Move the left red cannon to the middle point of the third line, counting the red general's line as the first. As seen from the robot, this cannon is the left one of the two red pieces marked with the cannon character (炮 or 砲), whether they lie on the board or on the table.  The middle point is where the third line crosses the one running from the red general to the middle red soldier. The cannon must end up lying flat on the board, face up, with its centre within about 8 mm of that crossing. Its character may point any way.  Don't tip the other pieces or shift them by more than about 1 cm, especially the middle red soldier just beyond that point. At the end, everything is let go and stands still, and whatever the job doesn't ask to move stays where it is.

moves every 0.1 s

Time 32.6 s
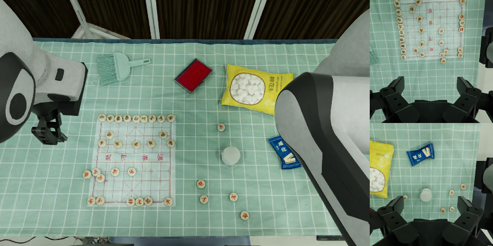C567 R562643306499600498499498400085e559557189 L436640311498600502495502400085e434558191

L498507498500498501500
L496514496500496501500
L493526493500494502489
L491532491500493502489
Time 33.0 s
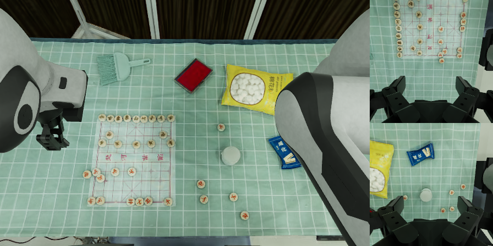C567 R562643306499600498499498400085e559557189 L434645309497600501500501400081e435558190

L493526492500494502492
L494525494500494502490
L493527493499493503490
L492533492499493503491
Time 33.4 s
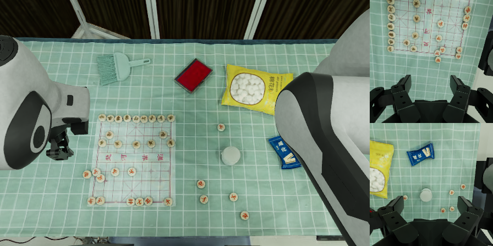C567 R562643306499600498499498400085e559557189 L431659305493600499512500401064e437557192

L492534493500492503491
L493532494500492503491
L493533493499493503494
L493534495499493503490
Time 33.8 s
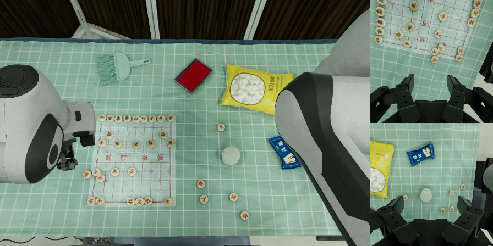C567 R562643306499600498499498400085e559557189 L428672301490599497523499403053e439555198

L493534496500492503490
L494533496500492503494
L495534495499492503495
L495534496499492503495
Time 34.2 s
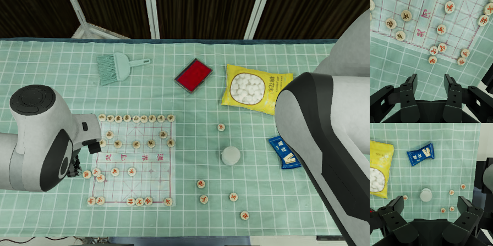C567 R562643306499600498499498400085e559557189 L426684299487599494533499406045e441552208

L496534498500493503495
L496531499500494502500
L497525499500494502500
L498520500500495502500
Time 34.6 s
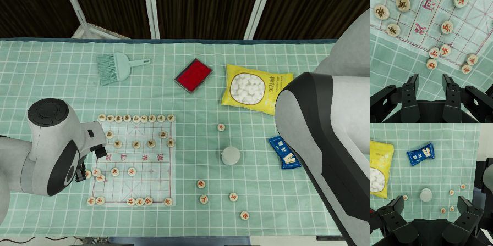C567 R562643306499600498499498400085e559557189 L425698297484598492543500410039e440549226

L499516500500497502500
L499512500499497501500
L499510501
L499508502500498501500
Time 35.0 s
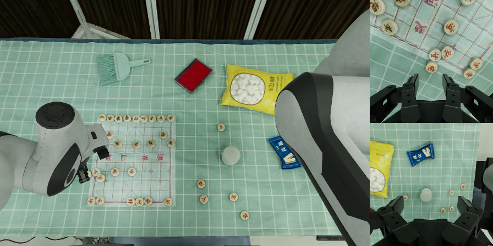C567 R562643306499600498499498400085e559557189 L425703297483598490547499412039e438549235

L500509501
L500508501500498501500
L500508501
L500508501
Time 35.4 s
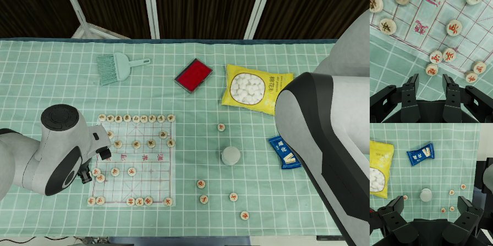C567 R562643306499600498499498400085e559557189 L425706297482598490549500413039e437550239

L500506501500499500500
L500502501
hold
hold
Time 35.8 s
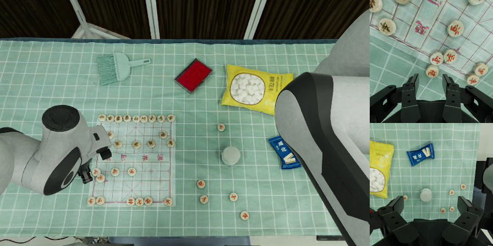C567 R562643306499600498499498400085e559557189 L424707297483598490549500413039e435550242

hold
L501504499
L501508498
L501508499
L500507501
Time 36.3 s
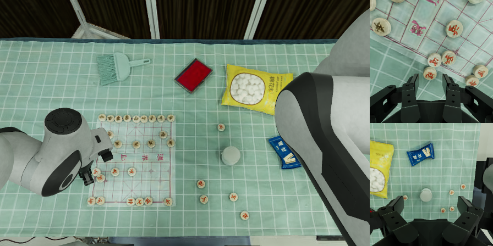C567 R562643306499600498499498400085e559557189 L425709296483598490549500413039e434551244

L499506502
L500508500
L500506500
L500505501
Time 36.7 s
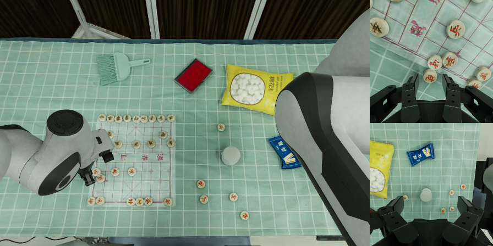C567 R562643306499600498499498400085e559557189 L425712297482598490549500413039e431552248

L500506501
L500506501500500500461
L499503501500500499461
L499500501501500500465
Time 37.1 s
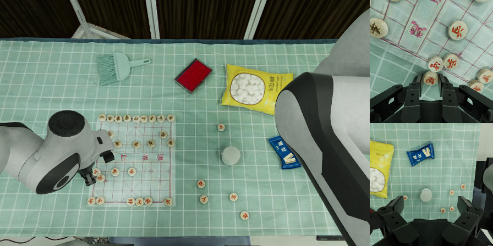C567 R562643306499600498499498400085e559557189 L425713297482598490549500413024e430552250

L500500500500500500475
L500501500500500500478
L500500500500500500478
L500500500500500500478
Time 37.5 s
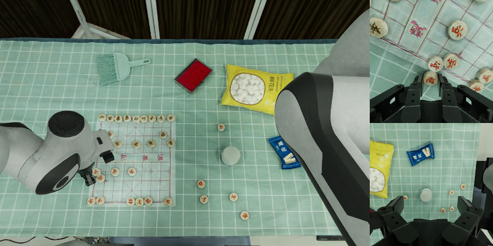C567 R562643306499600498499498400085e559557189 L425713297482598490549500413022e431552249

L500493500
L500485500
L503482499500493500490
L507485497500485500490
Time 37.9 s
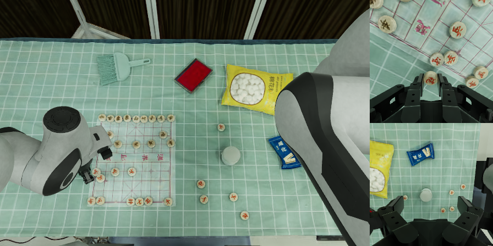C567 R562643306499600498499498400085e559557189 L425708297483598489556500417022e435550242

L517490497499483499490
L523490497500483500490
L528491496500483501490
L528493495500483500490
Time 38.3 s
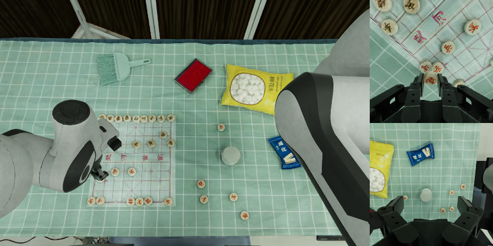C567 R562643306499600498499498400085e559557189 L434704296487598485576500434022e440550236

L527497495499482499490
L527497496500482500490
L527498496500483501490
L528499496500483500490
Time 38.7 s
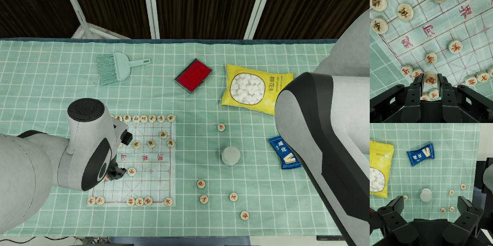C567 R562643306499600498499498400085e559557189 L446703294491598482590500457022e442550235

L526501496500484500490
L524502497500486500490
L517502497499490500490
L513502499500491499490
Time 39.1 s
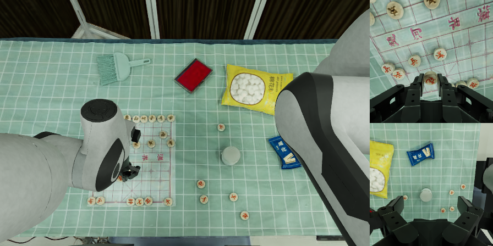C567 R562643306499600498499498400085e559557189 L454704293495598481597500474022e443550236

L511502499500490500490
L513503498500492500490
L511503498500494500490
L507502500500495499490
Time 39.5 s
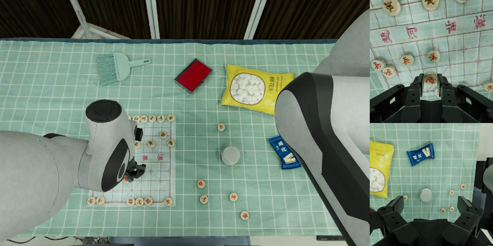C567 R562643306499600498499498400085e559557189 L458705292497598480599500485022e444550237

L506504499500493500490
L507505499500490500490
L507506499500489500490
L505504500500493500490
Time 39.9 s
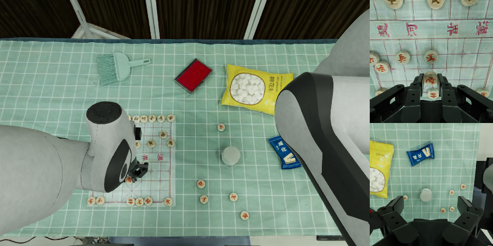C567 R562643306499600498499498400085e559557189 L460707292499598480600500498022e443550240

L502502501
hold
hold
hold
hold
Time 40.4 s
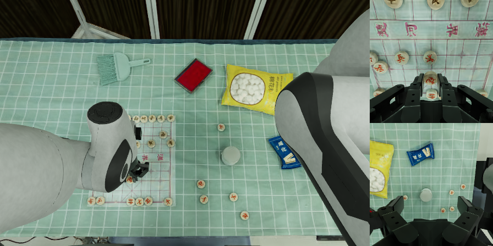C567 R562643306499600498499498400085e559557189 L460707292499598480600500499022e443551241

L501504500
L502507500
L501509500
L500508501
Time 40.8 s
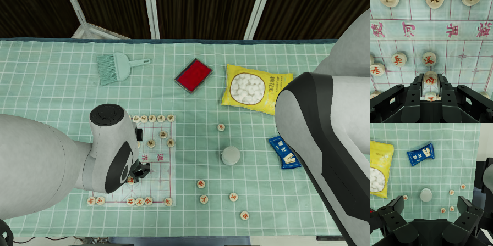C567 R562643306499600498499498400085e559557189 L461709292500598480600500499022e443551245

L500507501
L500504500
L500505500
L499505500
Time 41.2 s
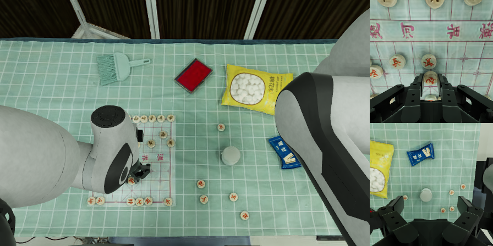C567 R562643306499600498499498400085e559557189 L461712292499598480600500499022e442552248

L500506500
L499503501
hold
hold
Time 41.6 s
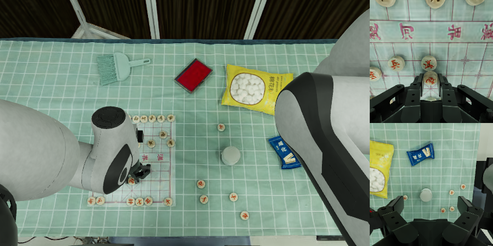C567 R562643306499600498499498400085e559557189 L461713292500598480600500499022e441552250

hold
L500500499500500500514
L500500499500500500514
L500499500500500500514
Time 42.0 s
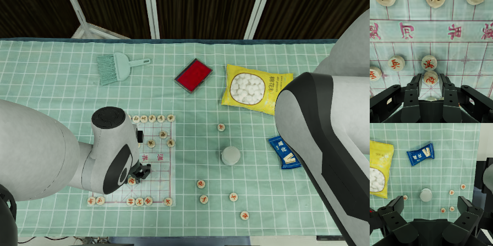C567 R562643306499600498499498400085e559557189 L460713292499598480600500499033e441552249

L500498500500500500506
L500490500
L500482499
L501467499
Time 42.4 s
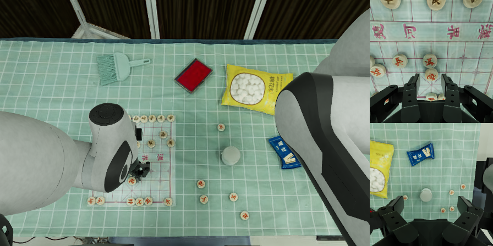C567 R562643306499600498499498400085e559557189 L460708292499598480600500500036e443551242

L501458498
L501453498500500499527
L500455498500500499527
L500466498499500499540
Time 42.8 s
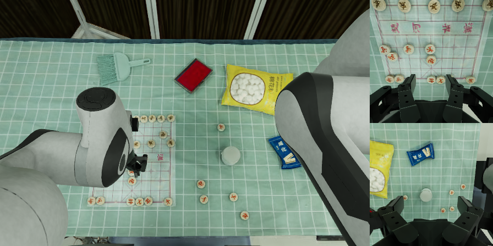C567 R562643306499600498499498400085e559557189 L460690292500598481600500500054e446550217

L501475499499500500536
L502489499499500500526
L501497499500500500517
L500501499500500500507
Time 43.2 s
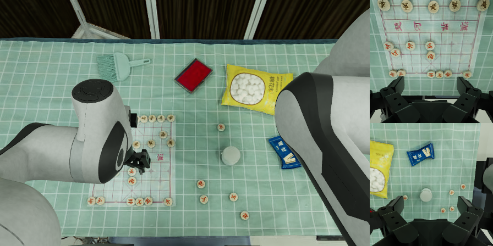C567 R562643306499600498499498400085e559557189 L460685292500598480600500500085e446552211

hold
hold
hold
hold
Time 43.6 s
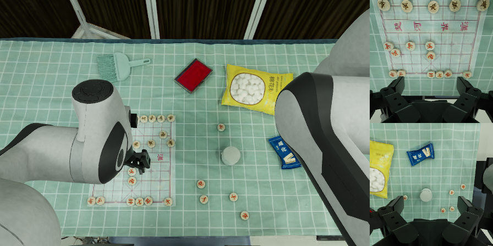C567 R562643306499600498499498400085e559557189 L461685292500598480600500499085e446551211

hold
hold
hold
hold
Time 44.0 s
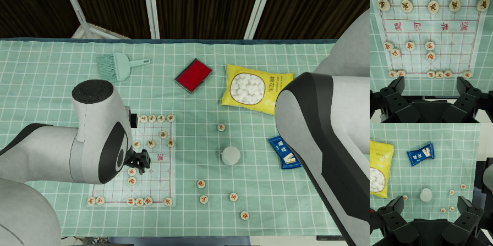C567 R562643306499600498499498400085e559557189 L461685292500598480600500499085e446551211

hold
hold
hold
hold
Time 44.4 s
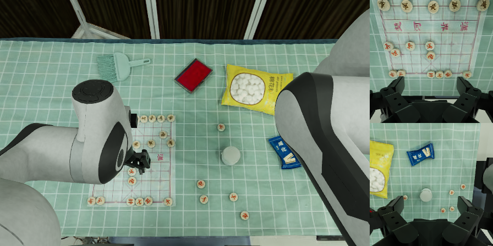C567 R562643306499600498499498400085e559557189 L461685292500598480600500499085e446551211

done
